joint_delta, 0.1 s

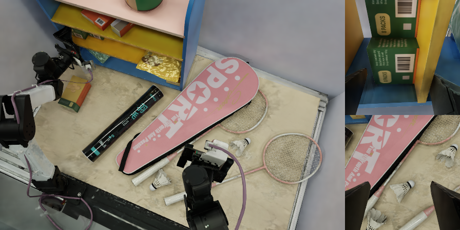R joints 41 62 60 -31 29 23, 285 -149 249, 86 11 -50, 8 -99 -8, 86. L joints 23 116 60 53 32 91, 537 479 174, 99 -13 -6, -6 -2 -100, 86. Camera 135 -106 1047, 27 11 -95, 39 -92 0

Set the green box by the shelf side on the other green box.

L486537566486488498499
